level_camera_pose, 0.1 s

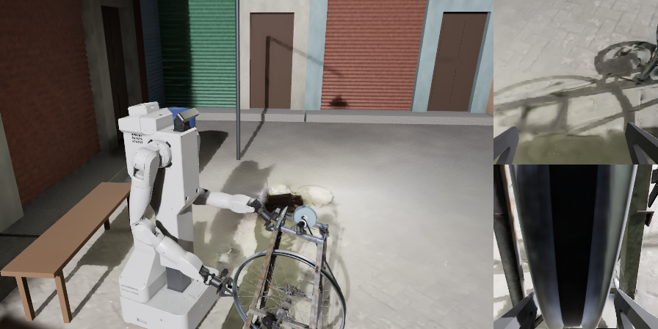R -66 1396 1728, 89 24 -39, -40 -1 -92, 63. L 211 1191 2090, 76 61 -21, -40 19 -90, 89. Base. Camera 1840, 0 34 94, 100 0 0
R483849682589524461460499408063 L553798772576561479460519410089 B500500500

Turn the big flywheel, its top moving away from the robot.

R484854682590519461460499408058
